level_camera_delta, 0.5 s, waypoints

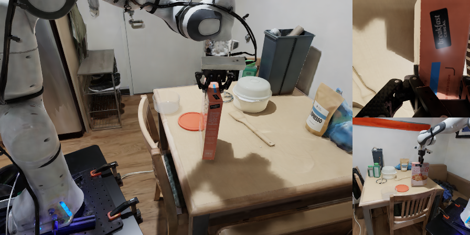R 136 426 765, 0 100 0, -100 0 1, 43. Camera 688, 0 56 83, 100 0 0

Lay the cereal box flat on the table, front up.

R447503541500576499460
